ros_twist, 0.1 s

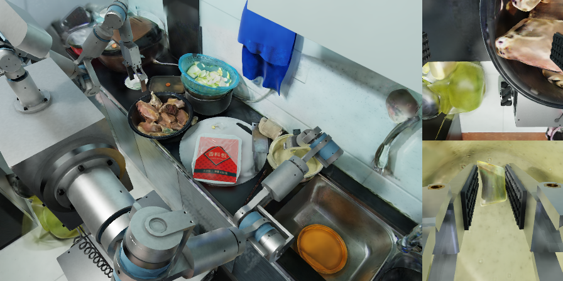R 716 -248 58, 45 31 -84, 73 -66 14, 23. L 413 405 144, 0 2 -100, -2 -100 -2, 92. Camera -21 -562 979, 43 47 -77, 74 -67 1

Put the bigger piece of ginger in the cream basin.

right_twist: {linear: {x: 0.007, y: 0.000, z: -0.053}, angular: {x: 0.00, y: 0.00, z: 0.00}}
right_gripper: {position: 0.019}
left_twist: {linear: {x: 0.000, y: 0.000, z: 0.000}, angular: {x: 0.00, y: -0.02, z: 0.01}}
left_gripper: {position: 0.092}
